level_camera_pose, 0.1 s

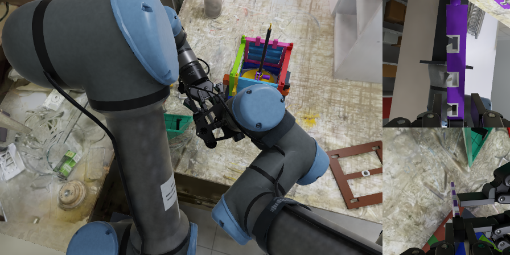R 7 642 303, -19 91 37, -39 -41 82, 11. L -13 677 327, 44 28 -85, 87 13 48, 28. Camera 885, -12 91 40, 99 13 0
R502660326481591537461459582011 L497669332544528415587513548028

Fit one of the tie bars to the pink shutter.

R502660326481591537461459582000 L495668335544528415587513548028
